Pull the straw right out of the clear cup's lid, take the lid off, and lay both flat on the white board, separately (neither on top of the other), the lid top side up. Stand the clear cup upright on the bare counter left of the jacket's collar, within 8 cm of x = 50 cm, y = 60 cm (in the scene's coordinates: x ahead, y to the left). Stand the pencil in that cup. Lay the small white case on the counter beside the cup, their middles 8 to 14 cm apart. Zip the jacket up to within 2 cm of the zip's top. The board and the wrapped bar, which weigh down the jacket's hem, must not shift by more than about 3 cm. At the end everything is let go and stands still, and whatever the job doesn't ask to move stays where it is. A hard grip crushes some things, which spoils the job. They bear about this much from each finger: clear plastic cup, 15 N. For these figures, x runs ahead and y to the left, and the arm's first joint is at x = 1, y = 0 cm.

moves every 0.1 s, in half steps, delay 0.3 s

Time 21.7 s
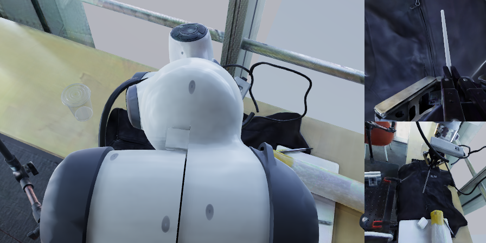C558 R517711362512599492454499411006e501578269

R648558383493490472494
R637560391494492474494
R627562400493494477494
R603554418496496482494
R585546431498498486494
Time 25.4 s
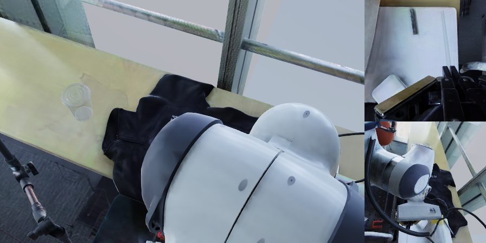C558 R570741316544588484470497405006e518585275

R506566522
R507552519
R510540515
R510530515499500498514
R511524515499500498514
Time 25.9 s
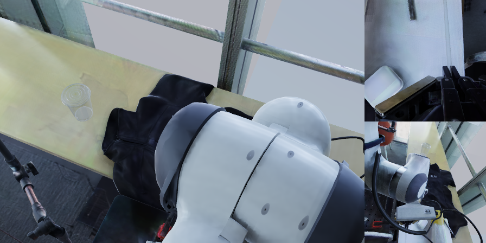C558 R568751317543589484470497405006e520590282

R509520514499500498514
R509520514499500498506
R508518512
R504514509
R502508504
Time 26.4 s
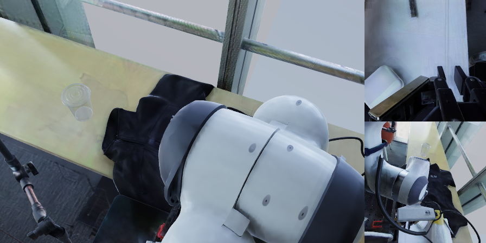C558 R569753318544588483470497405020e521593285

hold
hold
R499496498
R499496498
R499496498
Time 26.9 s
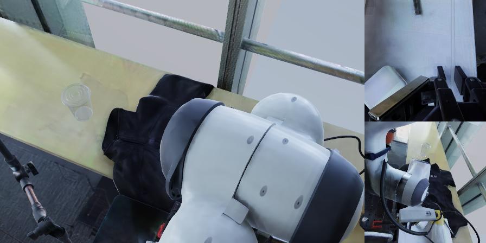C558 R569756319544588483470497405020e521595287

R499496498
R499496498
R499496498
R499496498
R499496498
R499496498
R499496498
R499496498
R499496498
R499496498
R499498498
R498498496
R498498496
R498498496
R498498496
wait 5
R496492502
R495484503
R489460505
R484440508500500500500
R485430520504512500540
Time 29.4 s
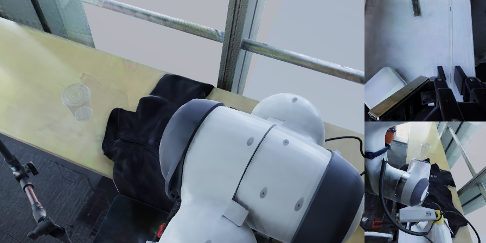C558 R569755319544588483469497405020e521594286

R488430530507524501540
R495444546512542503538
R500460560516554506529
R505474571517564508520
R512484581519566507512
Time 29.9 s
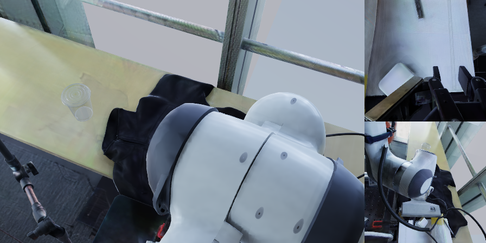C558 R567746323541590483461500408035e518589281

R513490580516564506500
R512498576516560506500
R509506566513552505500
R508514558509546505500
R505520544505534502500
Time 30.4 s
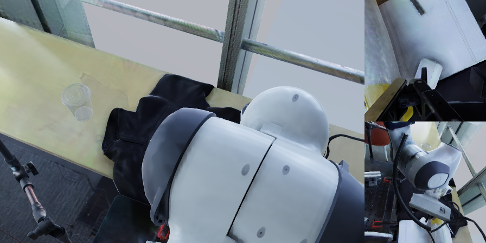C558 R567738335528594482429508431060e518587278

R503522534501526502500
R500522524498516501500
R500522518497510499500
R500520513497506499500
R499520512496506500500
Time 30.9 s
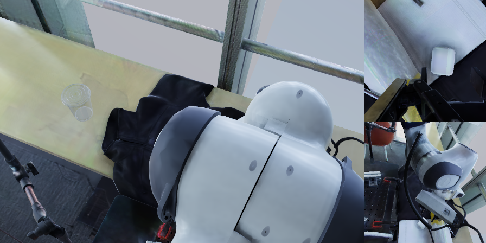C558 R568737342522596484415511449060e519588280

R499520512496504500500
R499520512496504500500
R501518511
R502514508
R503508505
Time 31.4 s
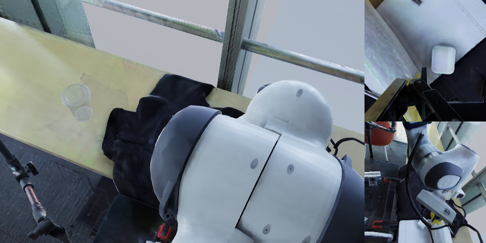C558 R568737343521596483413511451060e520589280

R504502503
hold
R501494497
R498494496
R498496496
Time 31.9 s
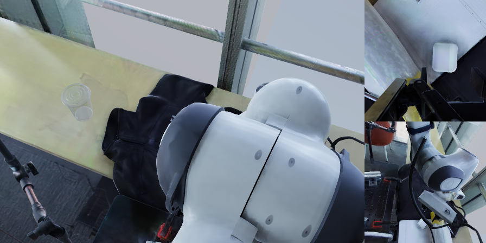C558 R568740344521596482413510452060e521591283

R498496496
R498496496
R498496496
R498496496
R498496496
R498496496
R498496496
R498496496
R498496496
R498496496
R498498496
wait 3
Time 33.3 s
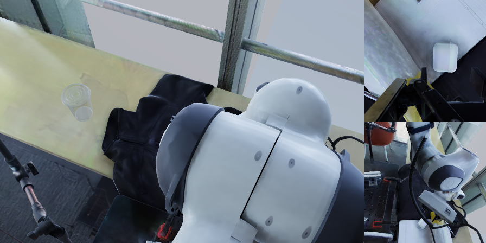C558 R568739344521596482413510452060e521591283

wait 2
R504510498508502503500
R506520493514502507500
R512542483531504514500
R515562475545506521500
R516576477541506521500
R516584482530504517500
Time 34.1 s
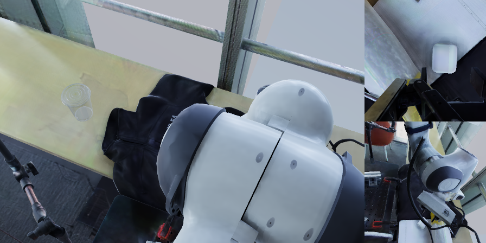C558 R568740343520597485412511453060e522591282

R508578498519502511500
R502570514510500506500
R500550522506500504500
R505532524
R509520524
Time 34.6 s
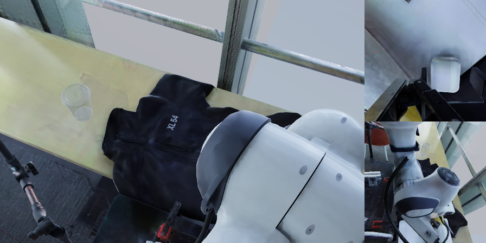C558 R571751337511599502410511458060e531594280

R511516524
R510516522
R509516520
R508516516503500501460
R507514510503500501460
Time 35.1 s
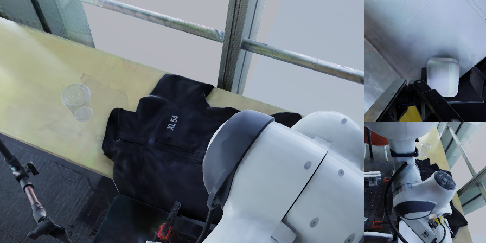C558 R570754338510599503410510458060e533596282

R506508504502500499460
R504504500500500500460
R504500498500500500460
R504500498500500500460
R504500498500500500460
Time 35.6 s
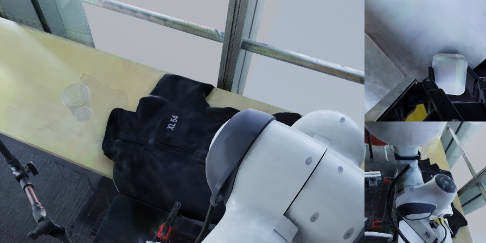C558 R570756341509599505410510458043e534598283

R504500498
R504500498
R504500498
R504500498
R504500498
R504500498
R504500498
R504500498
R504500498
R504500498
R504500498
R504500498
R503484496
R500468496
R487430500
R474394501
R441370506
R412360502
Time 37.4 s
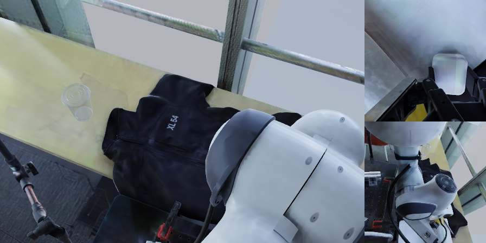C558 R571755341509599505410510458043e533597283

R367386505494502501490
R335416507491504500490
R311446512491508500490
R304464515492510502490
R307470518491510500490
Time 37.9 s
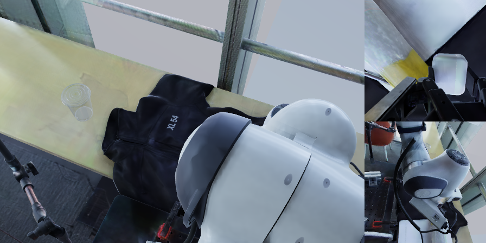C558 R559739349508599507410511457043e524589277

R317472520491510500490
R323472524493512499490
R329470532493512499490
R330474538494512496490
R331478545494510496490
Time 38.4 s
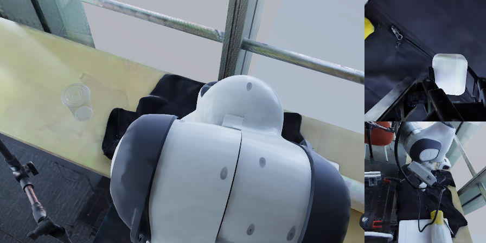C558 R521736358506600504409507459043e511585279

R332490551494508496490
R331502555494508496490
R334512561494508496490
R335518567496506495490
R337520571496506495490
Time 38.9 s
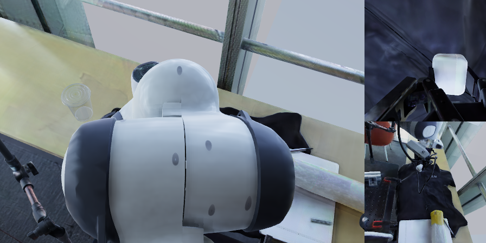C558 R486732367504600503408505461043e500587283

R336520573497506493490
R339522576497506493490
R340522578498504492490
R365538570498504492490
R392552562498506492490
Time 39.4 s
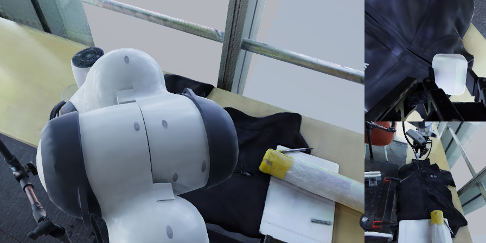C558 R451735378503600502408503462043e489596294

R440580546498506492490
R478600537500506491490
R504608527499506489490
R511604524502504490490
R508580523503504492490
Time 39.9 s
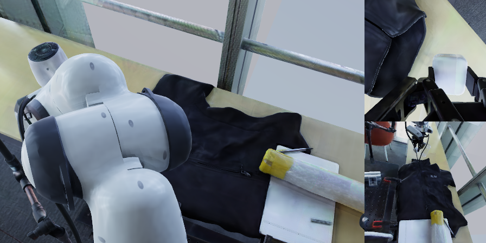C558 R425744387502600500408502462043e478612304

R507556519506504493490
R507526519506504493490
R508504516506504493490
R510498513504504494490
R513498509504504494490
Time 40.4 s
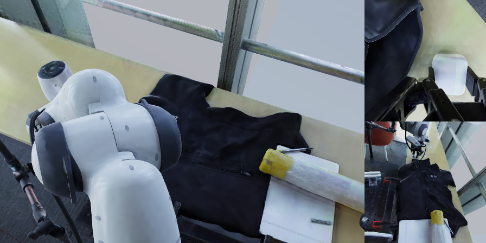C558 R425762388504600498407503463043e474625309

R514498507504502494516
R514498507504502494516
R513498505504502494516
R508498503502502495511
R504498500
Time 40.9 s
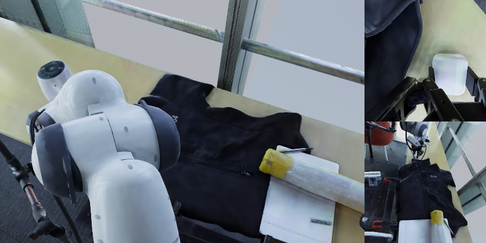C558 R425762389504600500407504463045e474626310

hold
hold
R502496499
R502496499
R502496499
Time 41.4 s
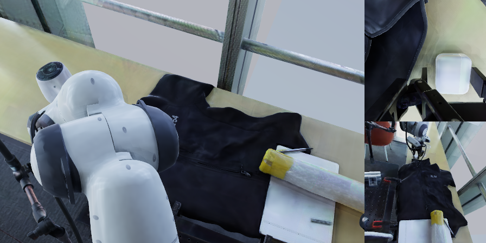C558 R426762390506600501407506464059e473626310

R503498496
R503498496
hold
hold
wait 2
R499482498
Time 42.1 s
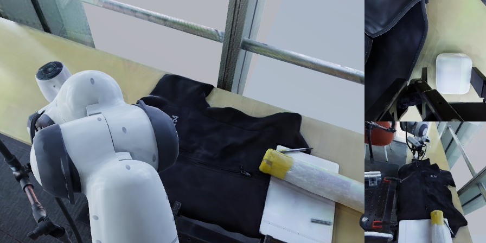C558 R426762390507600501407507464059e473625309

R497468499
R494430501502498504531
R492398502504496505531
R488372508512492512529
R489358510518486520520
R488366521524480526511
R486382531527478529500
R479420550523478525500
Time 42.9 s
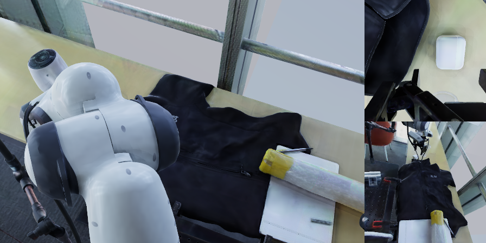C558 R424749395505600506407507463083e474620307

R467450566521480521500
R454476581517482518500
R446490596517484518500
R444502597515486517500
R448510595512488516500
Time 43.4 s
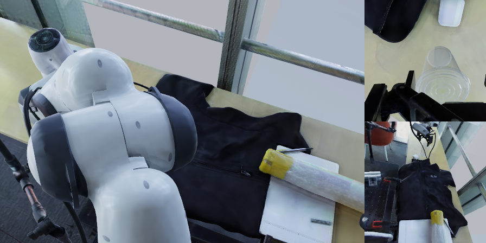C558 R421730405493597521411503454090e480611304

R458514575509490514500
R465512561508492512500
R472510540504494509500
R479508525503496507500
R484506517502496508500
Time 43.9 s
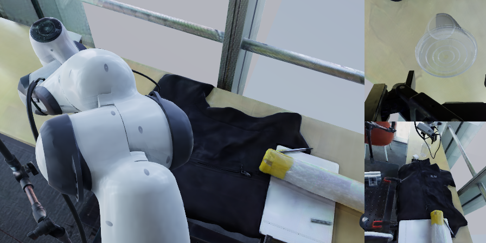C558 R415728418486595528414502449090e479618308

R485506511501496506500
R489506510501498506500
R489506510501498506500
R490506507501498506500
R494504505
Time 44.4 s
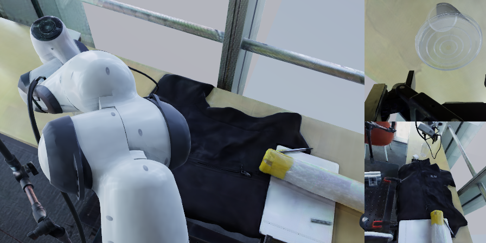C558 R413729421485594529415502448090e478622309

R495502504
hold
hold
hold
hold
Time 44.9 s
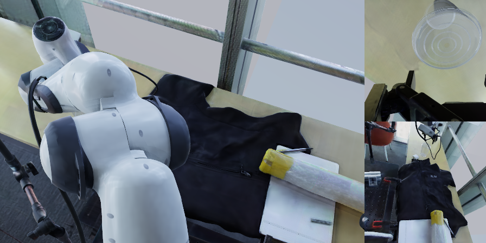C558 R412730422482594529415500447090e478623310

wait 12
R494512512
R486524527
R482542533
R480556536
R484562532
R490560525
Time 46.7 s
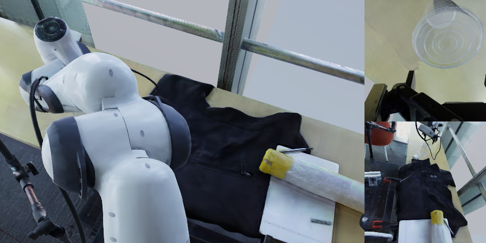C558 R411730423481594529415500447090e478625310

R501542515
R507524506
R511508499
R513500494
R514500491
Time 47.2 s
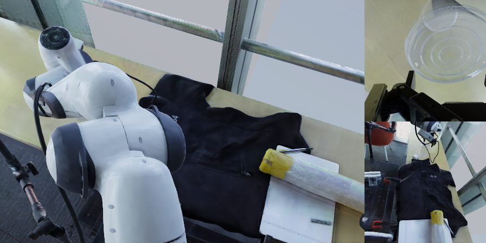C558 R409740424480594528415498447090e476633312

R516500488
R517496490
R516492492
R515490495
R515490495
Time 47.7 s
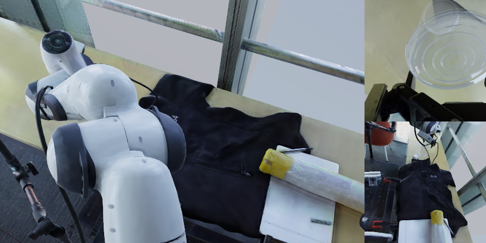C558 R410742424480594529416498447090e476633313

R514492496
R514492496
R512492497
R508494498
R504496498
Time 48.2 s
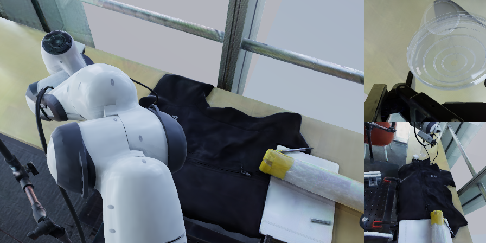C558 R410741423480594529416498446090e477632312

hold
hold
R496502502
R496502502500500500484
R497502504500500500484
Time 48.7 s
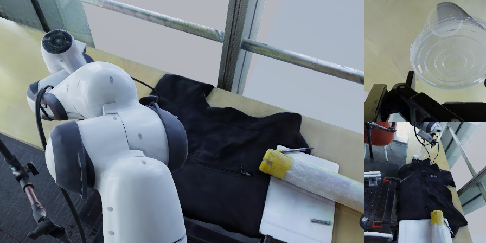C558 R412740423481594529415500447090e477630312

R499502503500500500486
R499502503500500500487
R499502503500500500487
hold
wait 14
R503516496
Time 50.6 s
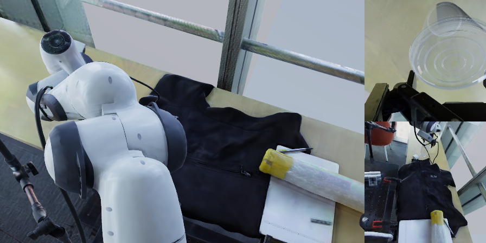C558 R412740423482594529415500447088e477630312

R505530491
R506534490
R507540488
R504540485
R503540483497500504490
R497538479493500508490
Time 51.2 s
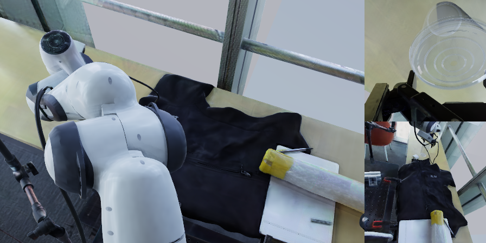C558 R411740423482594529415500447088e476631312

R491538476489500514490
R487536473486500518490
R484534470483500521490
R479532470482498524490
R476530467481498525490
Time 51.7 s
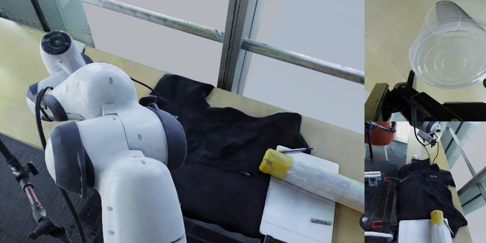C558 R411740423481594529415499447088e477631312

R477528469479496525490
R478526468479496525490
R481516474480496523490
R486508480481496520490
R490498485485494516490
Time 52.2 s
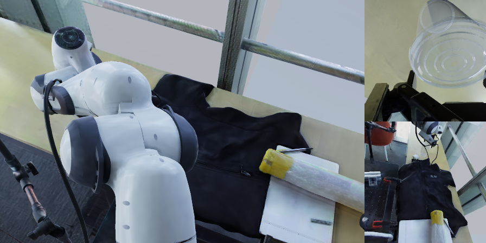C558 R410739423471592525415487449088e482633314

R496488486488494512490
R500462491494494505490
R505436496498496501490
R503438496
R502448490
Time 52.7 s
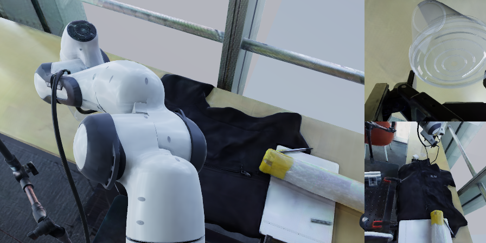C558 R410738423465592519416478450088e485634315

R502464486
R502478481
R501484479
R501484479
R502484481
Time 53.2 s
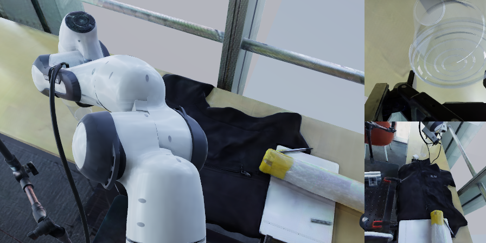C558 R411732425465592520416479449088e486632314

R503486483
R505490487
R505496491
R503502496
hold
